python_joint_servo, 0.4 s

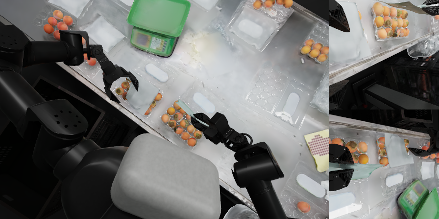R joints -30 -48 50 -132 -28 51 35, 325 14 166, 7 72 -69, 100 -9 1, 9. L joints -41 85 -86 -88 29 -41 -59, 220 305 111, -21 -75 -63, -96 28 0, 92. Camera 146 31 1002, 15 12 -98, 63 -78 0
right.servo_j([-0.532, -0.839, 0.878, -2.304, -0.488, 0.898, 0.605])
right.gripper.move(0.009)
left.servo_j([-0.713, 1.490, -1.496, -1.542, 0.512, -0.707, -1.021])
left.gripper.move(0.092)

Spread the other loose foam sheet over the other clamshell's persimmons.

right.servo_j([-0.481, -0.863, 0.893, -2.344, -0.477, 0.885, 0.566])
right.gripper.move(0.000)
